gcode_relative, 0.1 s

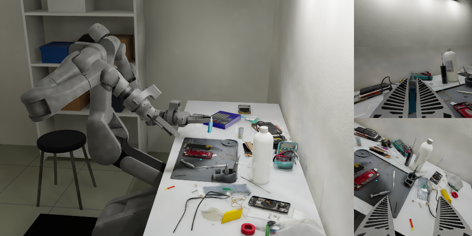R 361 -272 205, 74 0 -67, 31 -89 33, 119. L 491 141 122, 93 -35 11, -34 -94 -9, 16. Camera 524 -1771 824, -9 93 -34, 100 10 0

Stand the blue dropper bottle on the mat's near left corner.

T2 G91 G1 X-19.5 Y1.5 Z2.2 A-1.4 B-0.7 C-0.1 S9.7
